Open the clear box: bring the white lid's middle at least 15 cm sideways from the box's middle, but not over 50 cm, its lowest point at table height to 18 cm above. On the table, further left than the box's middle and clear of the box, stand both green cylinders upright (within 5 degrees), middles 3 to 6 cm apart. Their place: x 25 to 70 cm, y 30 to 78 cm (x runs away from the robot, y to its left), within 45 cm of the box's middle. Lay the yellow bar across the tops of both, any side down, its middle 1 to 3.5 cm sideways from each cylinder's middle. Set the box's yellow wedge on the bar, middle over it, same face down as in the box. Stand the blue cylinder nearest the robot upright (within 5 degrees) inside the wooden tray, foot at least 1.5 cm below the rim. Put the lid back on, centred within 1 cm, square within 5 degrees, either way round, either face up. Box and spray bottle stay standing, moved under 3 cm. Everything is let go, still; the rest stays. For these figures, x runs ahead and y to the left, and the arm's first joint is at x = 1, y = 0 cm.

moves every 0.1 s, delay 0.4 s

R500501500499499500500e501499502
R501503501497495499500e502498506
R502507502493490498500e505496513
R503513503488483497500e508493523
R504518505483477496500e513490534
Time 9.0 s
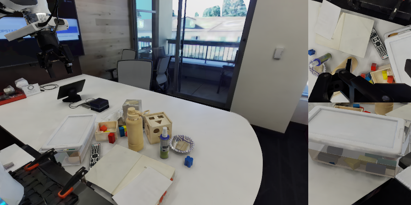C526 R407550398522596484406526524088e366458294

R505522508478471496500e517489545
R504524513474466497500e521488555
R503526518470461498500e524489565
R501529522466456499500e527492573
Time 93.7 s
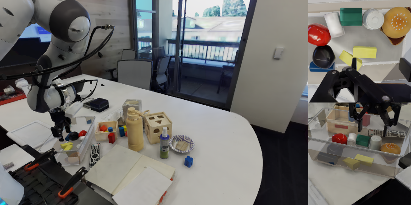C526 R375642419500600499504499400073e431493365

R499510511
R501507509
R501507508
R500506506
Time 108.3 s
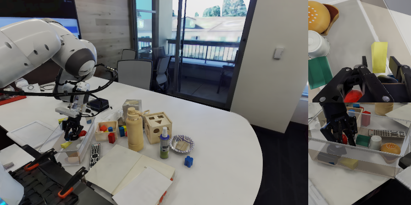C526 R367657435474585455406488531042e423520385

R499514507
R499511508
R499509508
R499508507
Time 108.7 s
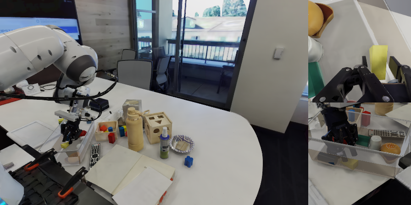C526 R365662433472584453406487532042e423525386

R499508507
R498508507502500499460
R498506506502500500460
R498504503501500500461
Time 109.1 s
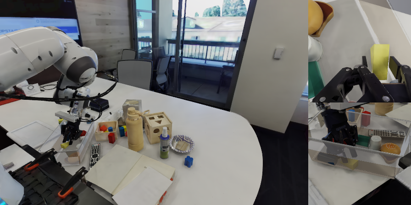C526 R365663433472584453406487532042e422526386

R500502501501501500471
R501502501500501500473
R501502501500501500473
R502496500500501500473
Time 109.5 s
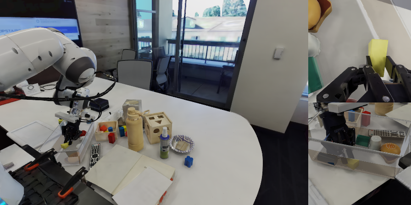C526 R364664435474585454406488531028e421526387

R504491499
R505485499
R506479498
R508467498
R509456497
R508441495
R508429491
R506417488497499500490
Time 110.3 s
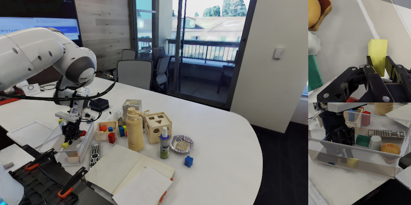C526 R365664436474585455406487531027e421526387

R505409487497498499490
R500415490500490498490
R496423494503481498490
R489446500507468497490
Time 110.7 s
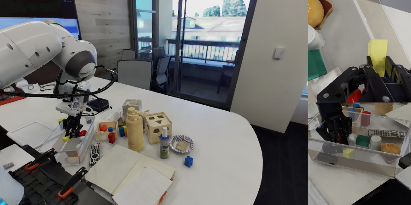C526 R366653440472586457406485532027e423519385

R485466505510457497490
R484483511511450495490
R483491516511447494490
R485494522510446494490
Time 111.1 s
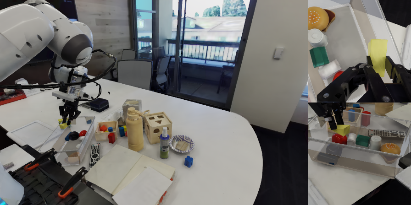C526 R364632444475588459404483522027e422507381

R487494525510445494490
R489496527508445494490
R490498528507445493490
R490500528505446492490
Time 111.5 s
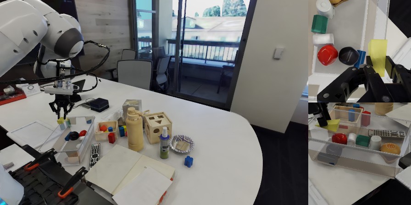C526 R357628449495594465405485473027e414504384

R489502529504446491490
R489503529503446490490
R488503530502446489490
R488503530502446488490
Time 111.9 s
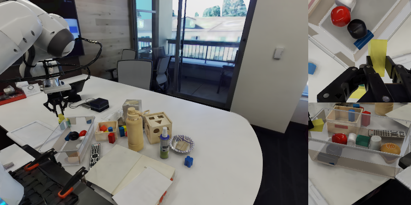C526 R350628458515597481434495425027e404504388

R487503531502447487490
R486504531501448486490
R485505532501448486490
R487512528501455487490
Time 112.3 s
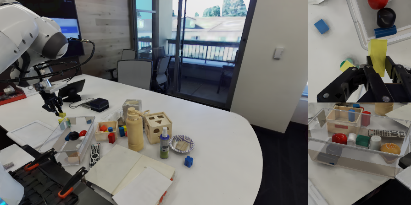C526 R344630467529596499485503401027e395507391

R489518525501462489490
R495526518501474492490
R498532513500484495490
R500523509500492498490
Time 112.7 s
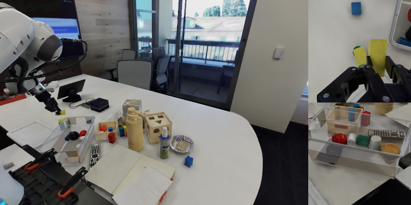C526 R339633475537591519538503408027e389510393

R501512508500496500490
R501501508
R501494508
R501493506
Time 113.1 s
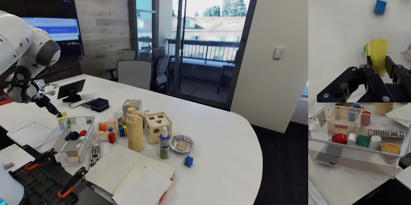C526 R336641478538588529562499421027e385514395

R501493505
R501494503
R501495501
R501496500
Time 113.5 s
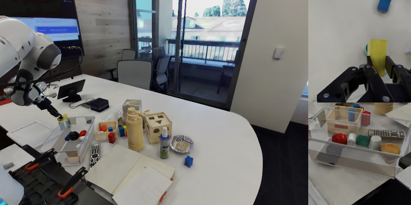C526 R336644479537588529564499423027e384518396

R501497499
R502497499
R502498498
R502498498
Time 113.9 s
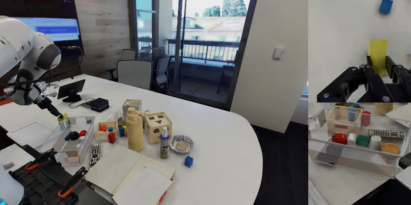C526 R336644481537588530564500423027e384518396

R501499497
R501499497
R501499497
R501499497
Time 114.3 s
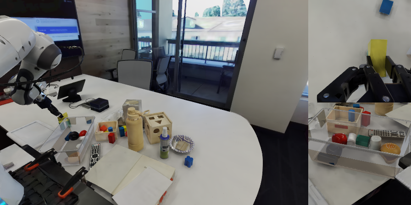C526 R336643481537588530564500423027e385517395

R501499498
hold
hold
hold
hold
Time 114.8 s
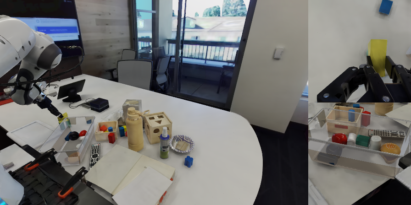C526 R336643481537588530564500423027e385517395

hold
R500503500
R500506500
R501509501500501499490
R501511501
R501511501
R499510501
R498509501
R497509502
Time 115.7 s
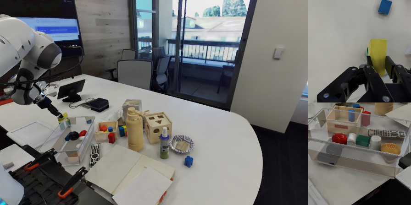C526 R337643480537588530564499423027e385517395

R497509502500501500524
R497508502500501500524
R498506504500501500524
R498503505501501500516
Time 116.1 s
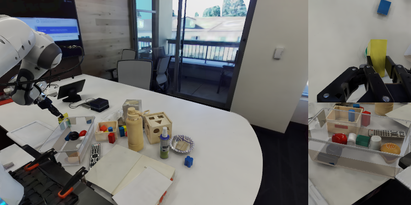C526 R338644480537588530564499423027e385517395

R497492503501501500506
R496481500
R492467495500500500495
R490455490500500499495
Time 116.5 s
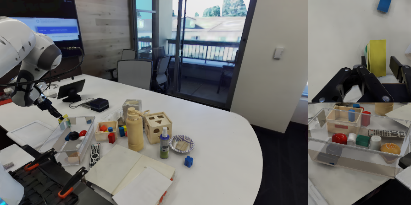C526 R337645480537588530564499423048e385518396

R486451483
R484453475
R491465474497501498500
R499478477497501498500
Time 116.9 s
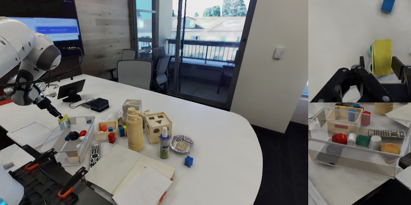C526 R334643481536588531564501423048e384518396

R506487481497501498500
R509492484497501498500
R509493485497501498500
R509492486497501499500
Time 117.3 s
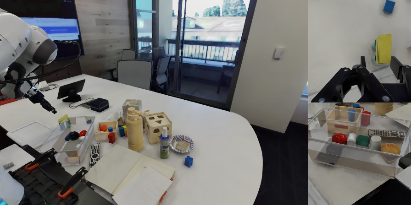C526 R328632480536588532564502423046e382512394

R508492488
R506492492
R503494495
R500497497
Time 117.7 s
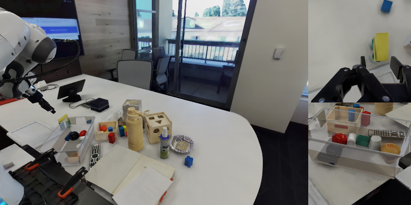C526 R328632478537588531564500423046e382511394

R498500499
R497502501
R498503502
R498502502
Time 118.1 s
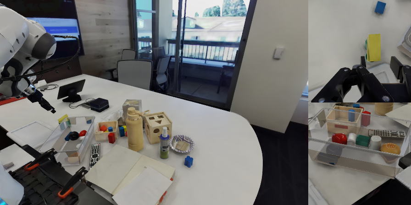C526 R330629475538588530563499423046e383508393

R498502502
R498502502
R498502502
R498503502
R498503502
R497503502500499499500e498504502
R493506499499495498500e496507502
R486510496497489496500e492510504
R479514493495482493500e488513505
R471517489494475489500e483517506
R464521486493469487500e479521506
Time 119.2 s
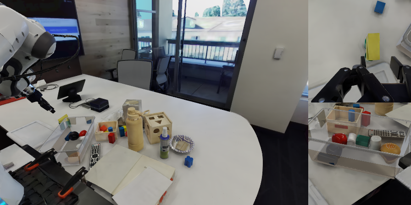C526 R330629475538588530564499423046e383507393

R459524483492465485500e475525507
R455527481490461483500e473528506
R453528479490458481500e471531505
R451529478489456480500e469533504
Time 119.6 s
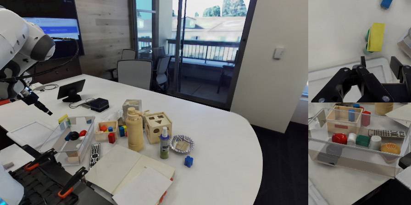C526 R324633471537588530576490436046e381510393

R450530476489455479500e468534503
R450530474489454479500e468534501
R450529473490455478500e468534499
R452528472490456478500e469534498
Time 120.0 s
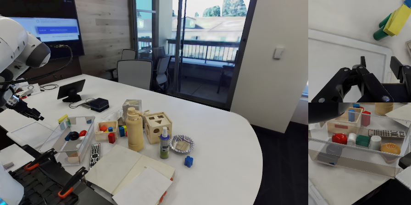C526 R311640462538585536591471472046e374516395

R455526472491459479500e471533496
R458524473492461480500e473531495
R463522476494465482500e476528495
R468519479495469483500e479525494
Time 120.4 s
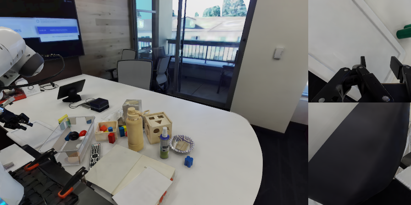C526 R297648452538582543585451518046e365524395

R473516483496474485500e482522494
R478512488497479488500e485518495
R484508494498486492500e490514496
R490505499500491495500e494509498
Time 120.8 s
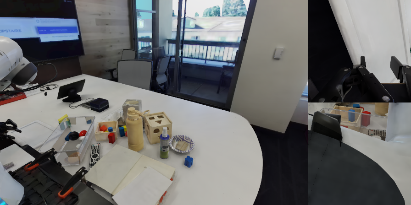C526 R285654442535579550561440552046e357531394

R494502503501495498500
R496501504501497499500
R496501504502497499500
R496501503
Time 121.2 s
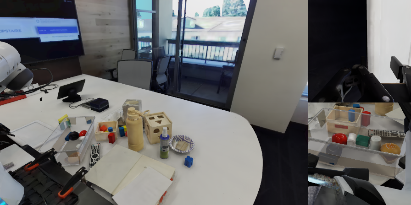C526 R279658437534578553543437565046e353535392

R496502503
R497502502
R497502501
R498501500
